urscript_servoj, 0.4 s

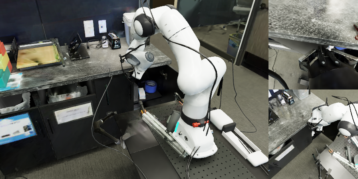R joints 25 48 -14 -102 146 168 40, 679 107 304, 64 18 -75, 27 -96 0, 13. Camera -589 482 1097, 78 -25 -57, -30 -95 0
servoj([0.4308, 0.8339, -0.2359, -1.7809, 2.5417, 2.9265, 0.6919])
rq_move(217)

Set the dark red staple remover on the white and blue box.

servoj([0.5559, 0.5573, -0.4376, -2.1489, 2.7020, 2.6985, 0.5557])
rq_move(54)
